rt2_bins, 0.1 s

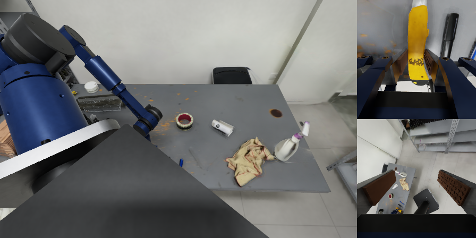R 254 -503 769, 59 2 -81, -51 -76 -39, 75. L 186 378 39, 0 1 -100, 52 -85 0, 31. Base. Head 40 51. Camera 6 39 871, 47 41 -78, 65 -76 -1

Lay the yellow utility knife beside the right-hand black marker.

0 128 128 128 128 128 128 0 128 128 126 128 128 127 255 128 128 128 128 128
